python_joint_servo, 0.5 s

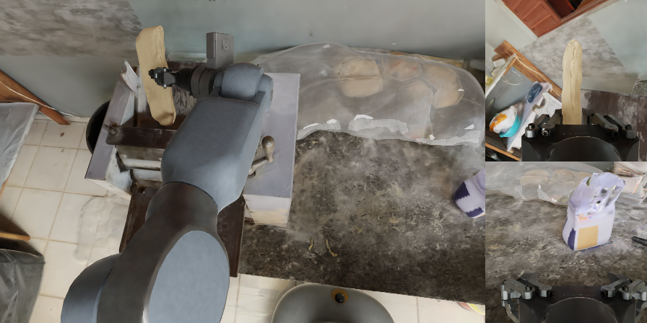R joints -118 72 69 135 26 -29 -31, 292 -325 94, 77 23 -59, 26 -97 -4, 103. L joints 89 59 -37 -89 -148 24 -59, 596 595 425, 41 81 -42, 49 -58 -64, 27. Camera 193 277 972, 34 14 -93, 13 -99 -11
right.servo_j([-2.066, 1.254, 1.204, 2.359, 0.457, -0.501, -0.537])
right.gripper.move(0.103)
left.servo_j([1.555, 1.029, -0.637, -1.550, -2.578, 0.417, -1.022])
left.gripper.move(0.027)

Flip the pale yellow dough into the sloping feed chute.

left.servo_j([1.556, 1.012, -0.624, -1.603, -2.570, 0.376, -1.037])
left.gripper.move(0.026)
